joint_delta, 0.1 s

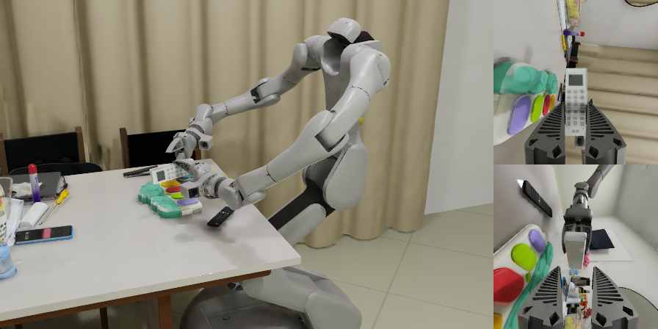R joints -75 -51 -16 -71 -56 59 -18, 563 -170 150, 56 82 -11, 10 7 99, 76. L joints 21 42 107 -74 -152 27 -38, 555 -100 143, 33 -94 -5, 11 -1 99, 53. Camera 969 1680 827, -33 -88 -34, -94 35 0

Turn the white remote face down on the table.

R497505501500507497500502 L505492495502495495495493
